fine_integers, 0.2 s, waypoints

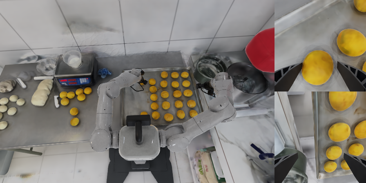R 451 -544 134, 34 14 -93, -1 99 15, 89. L 596 -46 38, 38 -27 -88, -57 -82 0, 81. Camera -164 -6 1200, 49 1 -87, -3 -100 -2
45148,-54392,13388,151,27898,2107,8910,59610,-4610,3834,27809,-8747,6902,8127

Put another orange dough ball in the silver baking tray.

45129,-54403,13363,152,27900,2111,8937,59140,-3797,7043,27811,-8734,6927,8154
